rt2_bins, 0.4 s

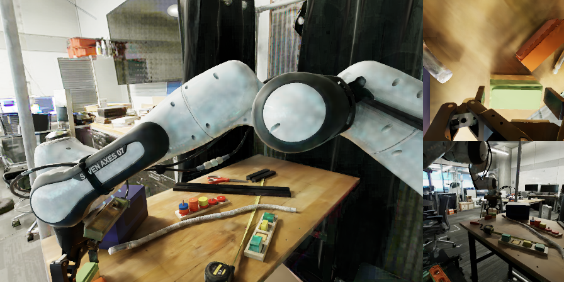R 645 395 28, -1 -1 -100, -69 72 0, 76. Camera 93 461 471, 71 -65 -25, -68 -73 -5

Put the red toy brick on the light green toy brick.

0 125 127 161 128 128 128 13
